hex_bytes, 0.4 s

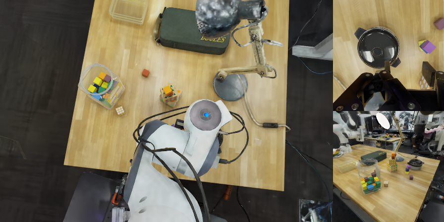R 99 894 106, 4 100 0, -96 4 28, 53. Camera 1109, 0 98 20, 100 0 0

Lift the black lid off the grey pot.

7B061DA997C081582F63F
